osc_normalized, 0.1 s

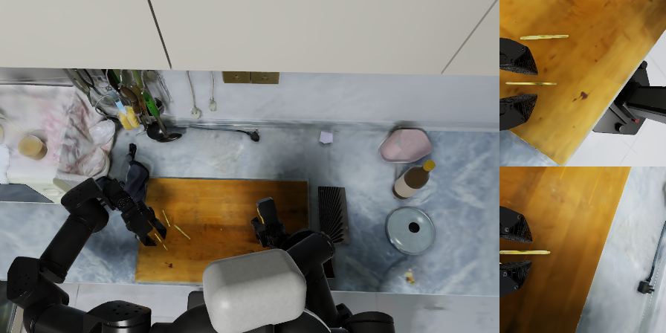R 380 -23 44, 54 22 -81, 37 -93 0, 24. L 295 313 45, -36 -31 -88, -66 75 0, 25. Camera 62 -10 1304, 37 2 -93, 3 -100 -1

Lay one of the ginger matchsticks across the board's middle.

[0.003, 0.000, -0.008, 0.000, 0.000, 0.000, 0.49, -0.002, 0.003, -0.008, 0.003, 0.001, -0.001, 0.48]
